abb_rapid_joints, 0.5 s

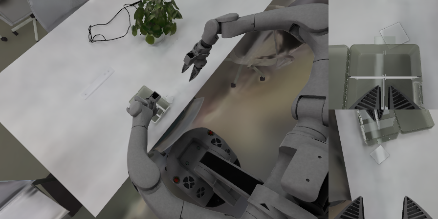R joints 76 -62 -143 -100 50 -28 50, 511 -274 176, 8 30 -95, 97 -25 0, 60. L joints -35 20 111 -71 -48 33 -43, 553 -23 46, 1 -34 -94, -100 -1 -1, 12. Camera 308 199 1093, 18 -23 -96, -78 -63 0
T_ROB_R: MoveAbsJ [75.6,-62.2,-143.5,-100.1,50.2,-28.3,50.2], vmax, fine, tool0;
T_ROB_R: g_MoveTo 60.1;
T_ROB_L: MoveAbsJ [-35.2,20.1,110.6,-70.9,-48.0,33.3,-43.4], vmax, fine, tool0;
T_ROB_L: g_MoveTo 11.5;

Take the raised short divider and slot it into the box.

T_ROB_R: g_MoveTo 61.2;
T_ROB_L: MoveAbsJ [-41.6,25.6,110.2,-79.0,-49.5,36.7,-45.4], vmax, fine, tool0;
T_ROB_L: g_MoveTo 51.9;
